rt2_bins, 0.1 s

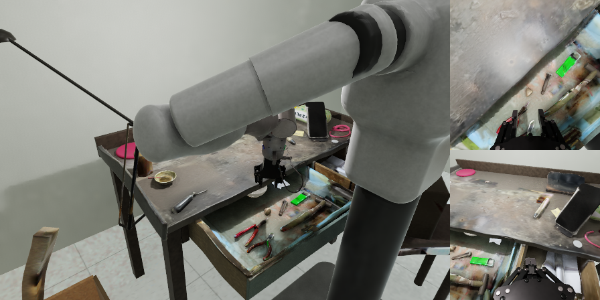R 222 -243 100, 86 19 -47, 23 -97 1, 0. L 272 86 38, 24 -22 -94, -66 -75 0, 36. Camera -220 626 542, 70 -54 -48, -61 -79 0

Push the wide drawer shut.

0 113 140 121 126 133 129 255 128 128 134 128 128 128 117
